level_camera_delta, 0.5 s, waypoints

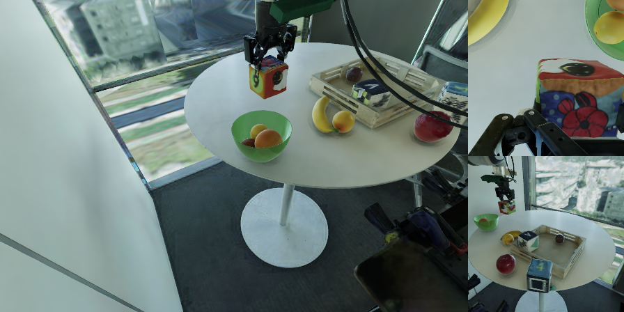R 71 276 580, -2 100 1, -86 -1 -51, 70. Camera 444, -6 71 70, 100 8 0

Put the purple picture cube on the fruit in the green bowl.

R476497413498500498466
